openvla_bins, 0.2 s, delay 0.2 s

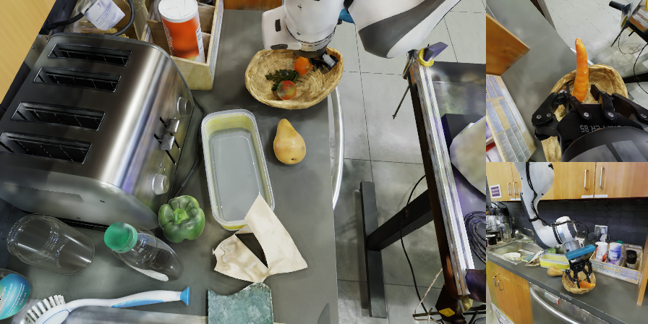R 149 -240 748, 15 1 99, 73 67 -12, 55. Camera 609, 0 -46 -89

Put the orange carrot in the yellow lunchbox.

128 128 128 128 128 128 45
